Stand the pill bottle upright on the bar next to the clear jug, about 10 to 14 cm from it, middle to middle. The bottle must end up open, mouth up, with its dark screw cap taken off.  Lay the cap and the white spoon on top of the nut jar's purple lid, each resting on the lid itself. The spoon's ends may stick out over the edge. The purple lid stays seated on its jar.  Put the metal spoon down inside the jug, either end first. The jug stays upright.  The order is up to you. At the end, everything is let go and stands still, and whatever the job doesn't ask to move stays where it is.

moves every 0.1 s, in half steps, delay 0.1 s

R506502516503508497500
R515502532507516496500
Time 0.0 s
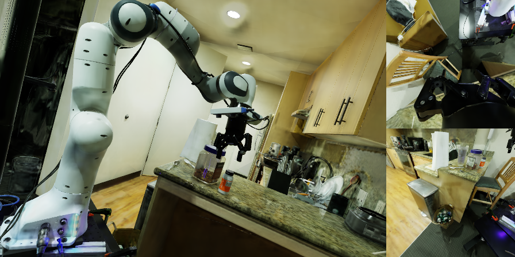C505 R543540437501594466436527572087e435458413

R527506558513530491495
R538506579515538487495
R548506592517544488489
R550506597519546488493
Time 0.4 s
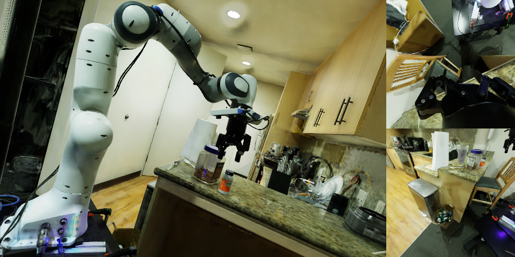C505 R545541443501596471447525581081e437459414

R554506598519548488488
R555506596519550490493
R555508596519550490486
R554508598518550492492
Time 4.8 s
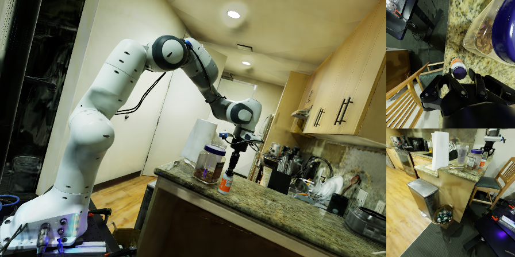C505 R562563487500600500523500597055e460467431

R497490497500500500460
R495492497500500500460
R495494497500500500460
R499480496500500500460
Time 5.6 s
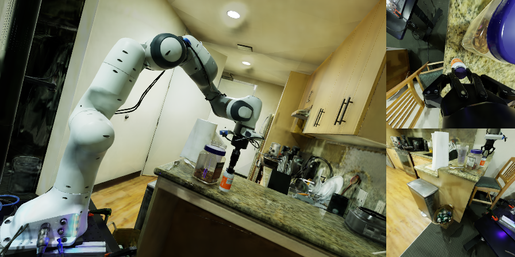C505 R561558487501600501523499597040e458466430

R503464495
R505482495
R505494495
R505496495
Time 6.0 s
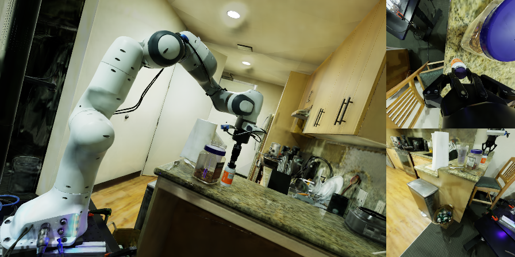C505 R561553487502600502523498597040e457466429

R507496496
R509496496
R511498498
R508502500
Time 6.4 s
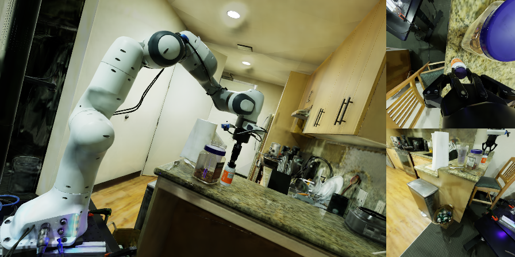C505 R561552487500600501523499597040e457466429

R506504499
R504504501
hold
hold
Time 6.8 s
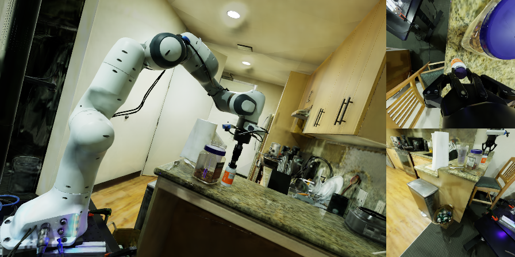C505 R562553487500600500524500597040e458466430

hold
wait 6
R505492514500512500490
R513488530500524500490
R523480549500540500490
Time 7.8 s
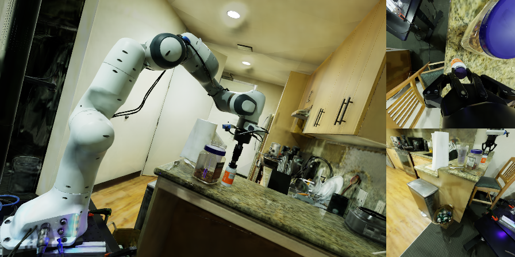C505 R562553487500600500524500597040e458467430

R531478565500550500490
R539480575500554502490
R545482579500558502490
R546488581500558502490
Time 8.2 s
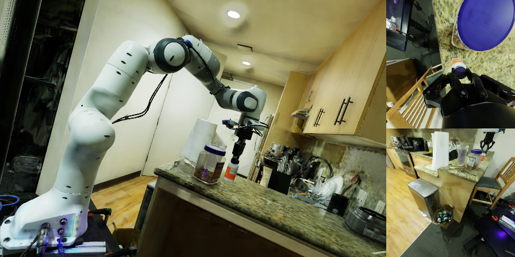C505 R565548494501600500547500588040e462469434

R546492583501560502490
R541498586501560502490
R536504589502560500490
R532510590502560500490
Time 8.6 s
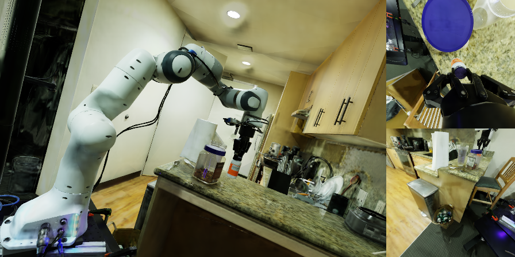C505 R570546503500600499570500571040e468475440

R527514591502560500490
R523520590504560501490
R521524590504560501490
R516528586502558500490
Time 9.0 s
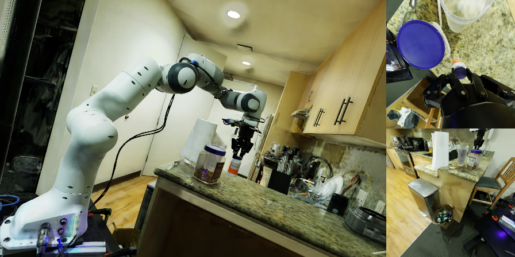C505 R573547514501600499588500548040e473482447

R515532584502558500490
R511538581502560500490
R508542578502558500490
R508534560504542501490
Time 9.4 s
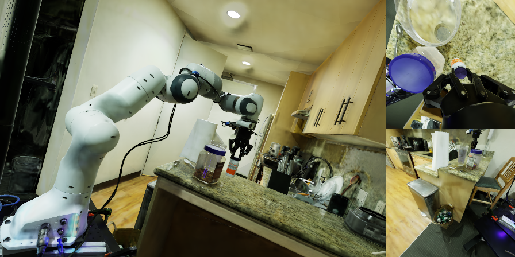C505 R573551524500600499598500521040e477490453

R507536547504528501490
R506536534504518501490
R504536528504512501490
R502534527504510501490
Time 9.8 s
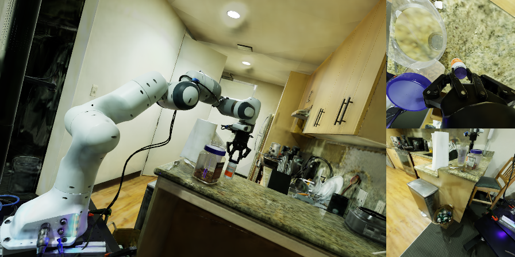C505 R574556529500600498600500507040e479495457

R504526526504508499490
R506524524504506499490
R507522522507504498490
R509524523507504498490
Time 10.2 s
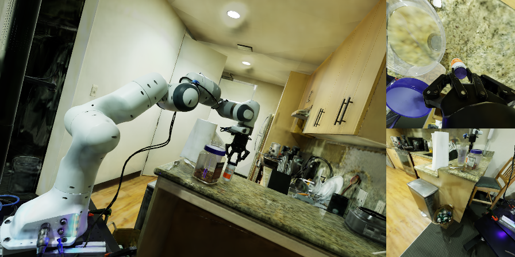C505 R573559530499600497600501505040e479497457

R509528521507504498490
R505530520507504498490
R506526518507504498490
R502520517506504499490
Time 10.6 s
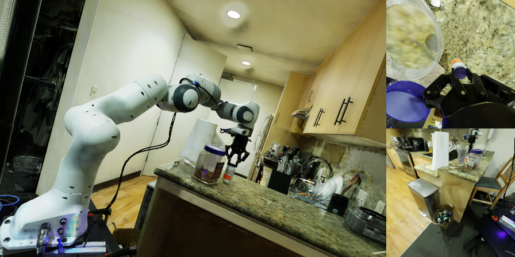C505 R574561530499600498600501505040e480497458

R500514516506504499490
R500512516506504499490
R501512515504504499490
R503512515504504499490
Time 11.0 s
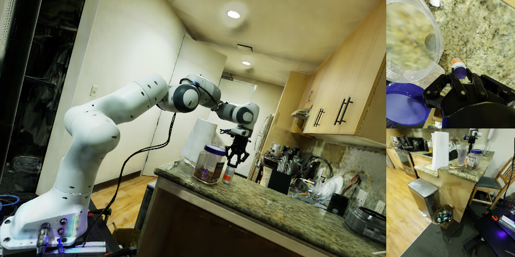C505 R574562531499600498600501504040e480498458

R501512513
R502510509
R501510504
R500508502
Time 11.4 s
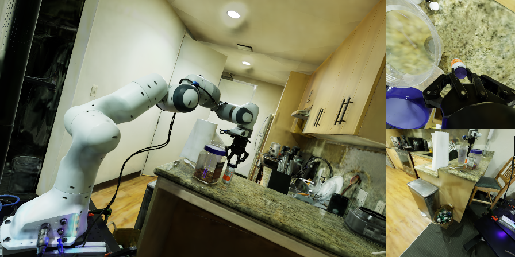C505 R574562532500600500600500503040e479498458

R500508502
R500508500
R500508500
R500508500
R500508500
R500508500
R500508500
R498508500
R498508500
R498510500
R498512500
R498512500500476500490
R498512500500454500490
R498512500500412500490
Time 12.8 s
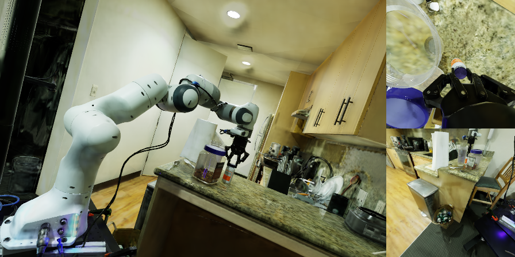C505 R574562533500600500600500507040e479498458

R499512498500382500490
R499512496500358500490
R500512492498346500490
R502510492498340500490
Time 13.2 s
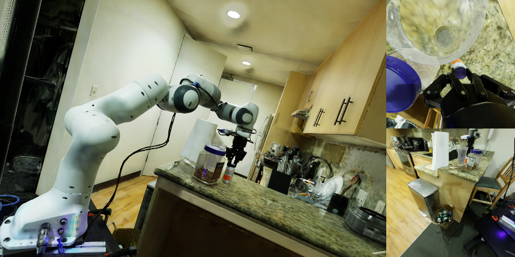C505 R574562533500600501581499558040e480498458

R502510492496336499490
R502510492496344499490
R504510493496354499490
R504510493496380501490
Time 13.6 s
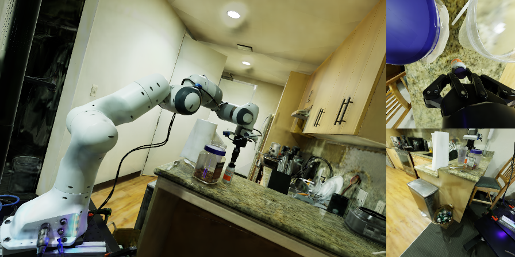C505 R574562533500600502516498599040e481498456

R504510491496402501490
R505502489494436501490
R506492485494462501490
R508476483494480501490
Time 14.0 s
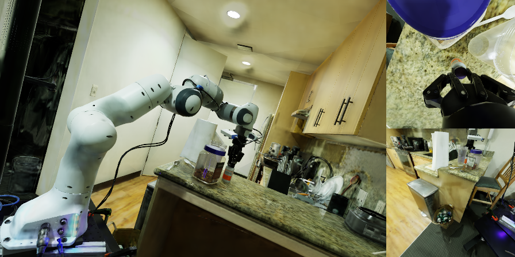C505 R573562535500600503472497596040e482498456

R509462482494488501490
R507442481494492499490
R505424479495494497490
R496406474497494495490
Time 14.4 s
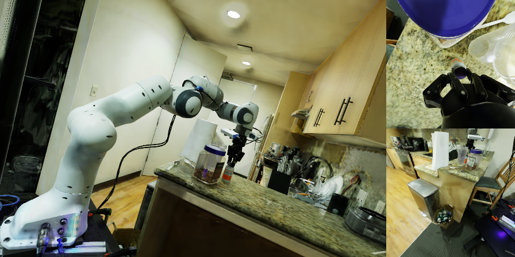C505 R573561535499600503468497595040e482499456

R489398470497494495490
R477390461497494495490
R466386455497494495490
R457388448497496495490
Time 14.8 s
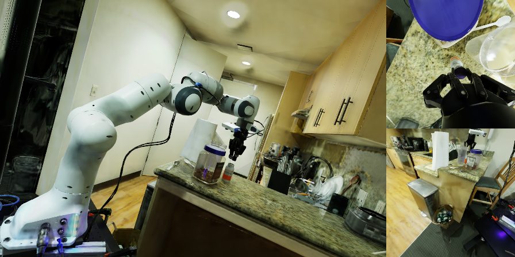C505 R572551535501600505468496595040e481496455

R450394444495496497490
R459420449495496497490
R470446456494496499490
R480466462494496499490
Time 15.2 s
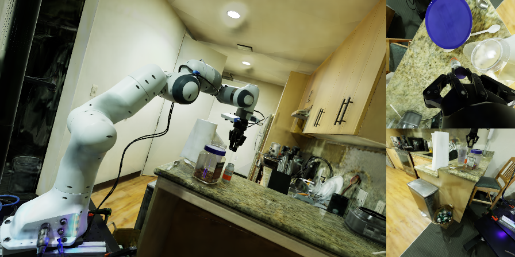C505 R567539532503600506467495594040e476487451

R489476469494498499490
R495478472494498499490
R498474475
R497474477
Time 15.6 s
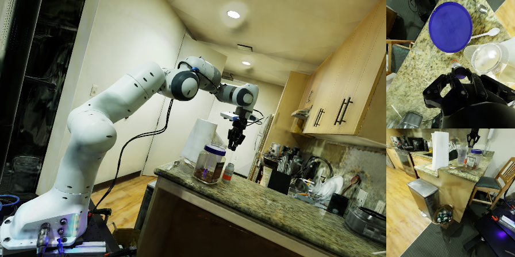C505 R566539531502600505467496594040e474485450

R496478483
R495488488
R496498493
R499504498
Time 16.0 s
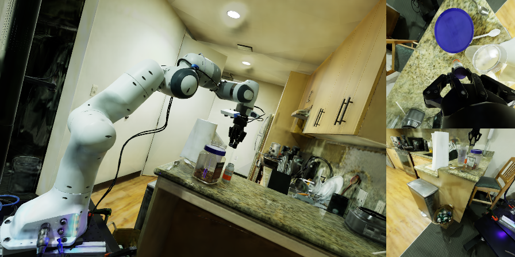C505 R565535528504600504467498594040e473483448

R502506500
R502504500
R503502503
R503500503
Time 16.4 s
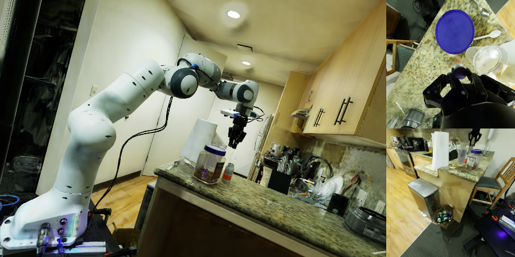C505 R565536528503600503466498594040e473483448

R503500503
R503500503
R503500503
R503500503
R503500503
R486496499500508500490
R468490494500518502490
R442482486499532504490
R416474480499544504490
R395476474499550506490
R386484470499552506490
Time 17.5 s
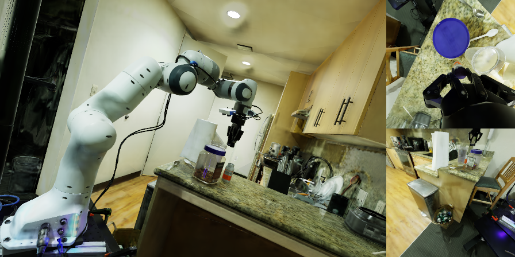C505 R560534527503600502478499598040e470480447

R410494472501540504490
R420510474501538502490
R433522478503536503490
R439530481504534501490
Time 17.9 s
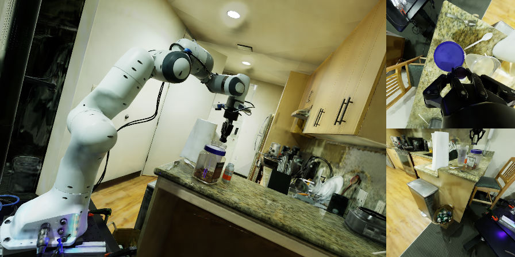C505 R548532524501600499496502600040e462473442

R452524486506528501490
R463526491506522499490
R473524493506518499490
R478524497506516499490
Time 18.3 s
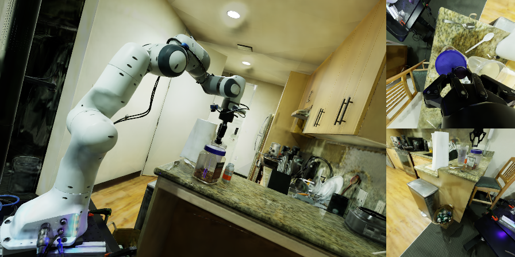C505 R543536522500600497507503600040e458470440

R482524500506516499490
R484518500506514499490
R485516503506512499490
R487516503508510500490
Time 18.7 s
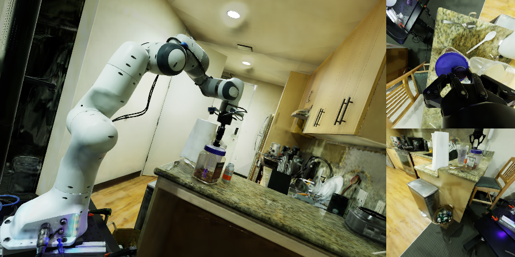C505 R542540521500600497510503599040e457469439

R487514503508508500490
R489508503508508500522
R487506503506508499522
R487506503506508499522
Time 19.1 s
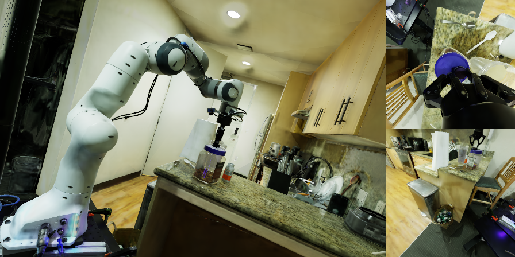C505 R542541521500600498511502599043e457469439

R489506503506508499514
R489502503506508499506
R489500502506506499500
R492498500
